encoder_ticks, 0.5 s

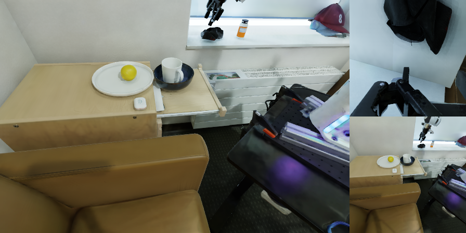R joints -30 40 11 -94 10 148 -93, 713 -237 183, 31 10 -94, -84 50 -22, 65. Camera 110 626 487, 47 -51 -72, -69 -72 6
1708,2503,2169,979,2160,3737,990,65

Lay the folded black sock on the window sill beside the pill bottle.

1692,2420,2177,923,2169,3696,990,85
